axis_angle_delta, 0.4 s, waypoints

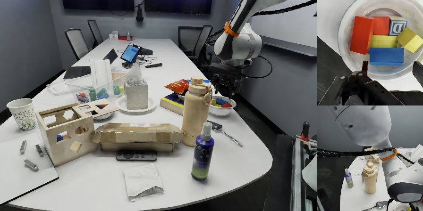R 414 -352 86, 6 -8 -100, 99 -11 6, 72. Camera 189 568 450, 50 -75 -44, -82 -57 3

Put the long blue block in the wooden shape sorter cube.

position: 0.1 -0.3 -3.1; rotation: 0.02 0.05 1.00 1.0; gripper: 7.2
